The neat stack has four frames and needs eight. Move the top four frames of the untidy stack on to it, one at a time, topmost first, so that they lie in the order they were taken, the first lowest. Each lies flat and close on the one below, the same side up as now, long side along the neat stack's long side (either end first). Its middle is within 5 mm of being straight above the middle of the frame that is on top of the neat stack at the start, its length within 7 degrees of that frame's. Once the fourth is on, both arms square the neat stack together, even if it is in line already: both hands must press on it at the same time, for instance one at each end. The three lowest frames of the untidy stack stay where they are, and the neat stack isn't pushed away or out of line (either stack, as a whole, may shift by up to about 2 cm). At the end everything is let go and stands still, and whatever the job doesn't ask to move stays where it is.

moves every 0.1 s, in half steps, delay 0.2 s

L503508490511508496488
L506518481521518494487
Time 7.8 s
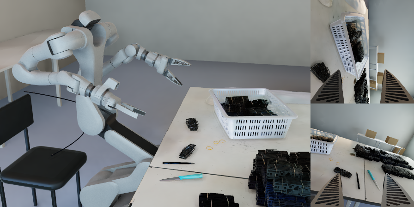C520 R487655631589536471481472406119e341620709 L544639741587535466533406488119e398648796

L510536458541542485468e568488614
L512550445560562478475e603468656
L510552445566576476477
L508546450562580478489
L509542459558580479487
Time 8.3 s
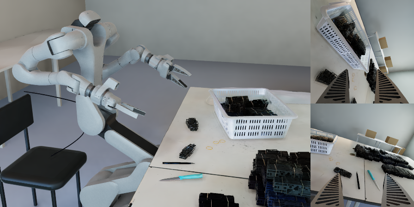C520 R487655631589536471481472406119e341620709 L546647735578539451514413452076e414643818

L507538466555578482494e679382589
L510534475558578483494e692358561
L510534480560580485500
L514528485558578485500
L528518496558572483500
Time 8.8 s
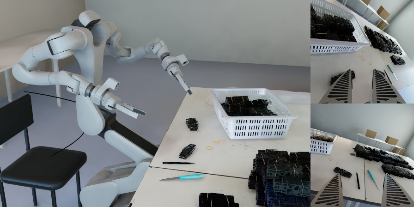C520 R487655631589536471481472406119e341620709 L546660726541560431457446427059e454619840

L536504500551562482500e653406430
L539498497549562482500e642414417
L535498492551564482500e639388408
L536496487551566482500e634362394
L540506488559574481500e634346369
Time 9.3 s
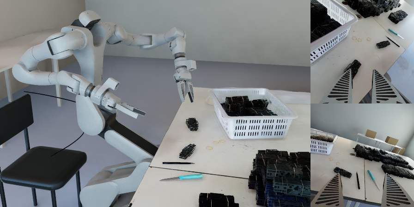C520 R487655631589536471481472406119e341620709 L546670723513582445421475444059e488595830

L543516489565580479500e628348337
L545538488558570479500e604378341
L545554488550558480500e580408350
L542542487531538485500e548440396
L530518478509518490500e520472448
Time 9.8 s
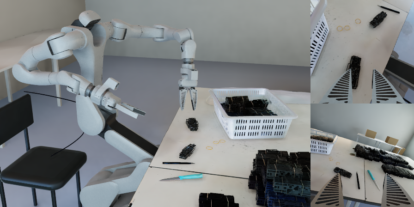C520 R487655631589536471481472406119e341620709 L547680719500594467404491473058e509579811

L514504486501504496500
L504500494
hold
hold
hold
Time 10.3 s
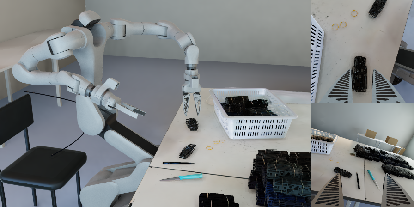C520 R487655631589536471481472406119e341620709 L552687718502598480401500489058e515572798

hold
L508512504500502500500
L514524510500506500500
L517544511500508500500
L520554510497508499500
L510548505
L501534502e503502490
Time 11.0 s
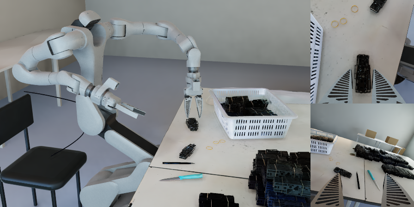C520 R487655631589536471481472406119e341620709 L555692719502598480400501492058e515573797

L498518501e503496490
L504498494
L502496495
L501498496
L501498496
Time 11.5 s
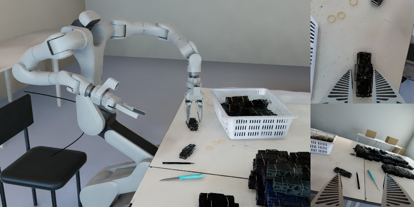C520 R487655631589536471481472406119e341620709 L556699721501598480400500494058e515575796

L501498496
L501498496
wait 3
L500500500500500500476
L500500500500500500476
L500500500500500500490
L500500500500500500493
L500500500500500500493
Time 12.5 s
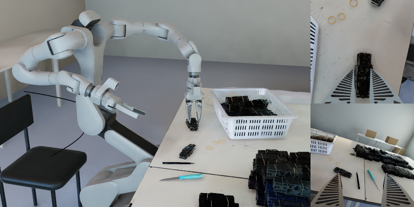C520 R487655631589536471481472406119e341620709 L556698720502598480400500494041e516574796

L500500500500500500493
L497490486500504500490
L494478472500506500490
L485474429501516496504
L479474395500522494500
L472480376500526494490
L472486376500526494490
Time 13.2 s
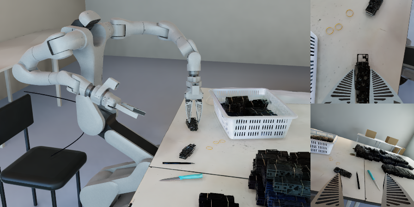C520 R487655631589536471481472406119e341620709 L554694710502598479400502501041e517573790

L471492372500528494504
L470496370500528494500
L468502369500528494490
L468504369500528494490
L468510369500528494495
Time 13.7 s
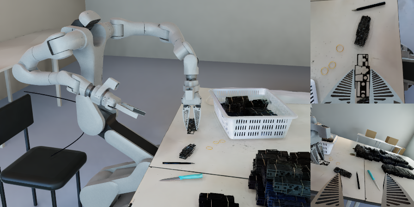C520 R487655631589536471481472406119e341620709 L549691678503597477403508524041e517572765

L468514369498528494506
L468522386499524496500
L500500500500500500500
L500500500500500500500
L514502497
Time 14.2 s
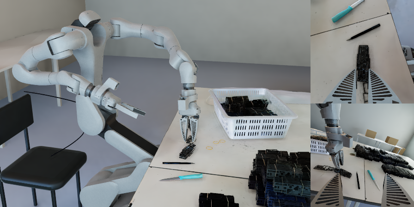C520 R487655631589536471481472406119e341620709 L543693650502597475410513542032e509574739

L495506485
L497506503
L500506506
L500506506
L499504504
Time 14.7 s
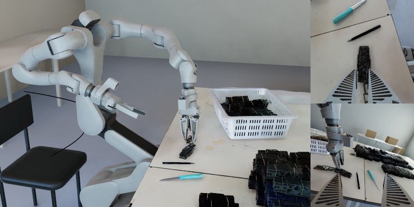C520 R487655631589536471481472406119e341620709 L544692649503597475410514542032e509574739

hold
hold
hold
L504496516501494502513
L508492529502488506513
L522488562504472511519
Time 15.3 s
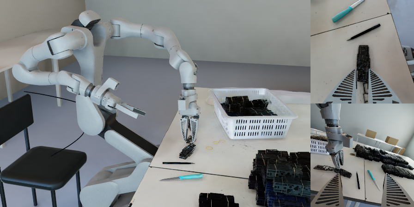C520 R487655631589536471481472406119e341620709 L544693650503597475410513542035e510574740

L532488588507460514514
L537492591507462512508
L530494578506470511500
L521496554502482506500
L514496533501490502500
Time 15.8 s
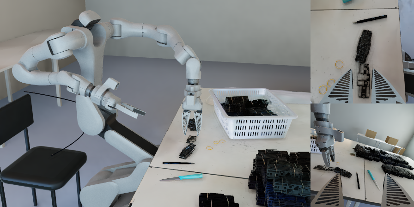C520 R487655631589536471481472406119e341620709 L548692667498598480402502520055e514573748

L507496514
L504496505
L502496499
L502496499
L502496499
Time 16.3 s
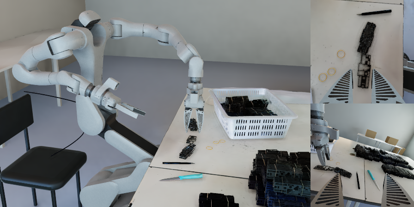C520 R487655631589536471481472406119e341620709 L550692673497598481401500514056e515573753

L502496499
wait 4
L498510501494506502500
L494520500491510503500
L489544504484516504500
L485562505479520506500
L491556510484514504500
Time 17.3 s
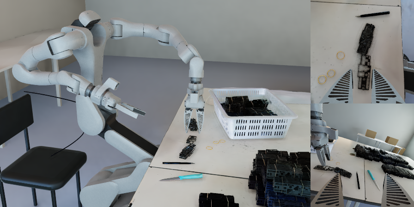C520 R487655631589536471481472406119e341620709 L550693672495597476402500518056e516574757

L495542508494506502500
L496522501
L500510500
L499504498
hold
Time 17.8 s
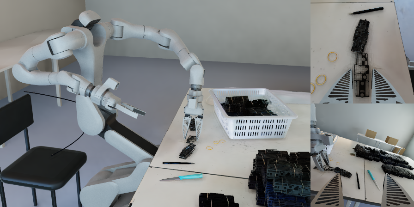C520 R487655631589536471481472406119e341620709 L548703673491594468403499525056e518581764

hold
hold
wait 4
L502498499
hold
hold
